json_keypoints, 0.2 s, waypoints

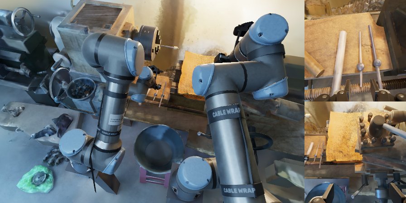R 370 -313 420, 47 -1 -88, 0 -100 2, 88. L 580 53 -70, 42 -4 -91, -10 -99 0, 36. Camera -215 -136 960, 55 13 -83, 24 -97 0
{"right": {"points": [313.1, -311.2, 526.1, 369.6, -259.2, 419.4, 369.9, -366.7, 421.3]}, "left": {"points": [530.2, 58.2, 39.3, 577.2, 25.5, -69.8, 582.8, 81.0, -69.7]}}

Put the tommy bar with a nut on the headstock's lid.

{"left": {"points": [570.5, 45.2, -28.0, 617.9, 12.9, -137.0, 623.4, 68.1, -136.8]}}
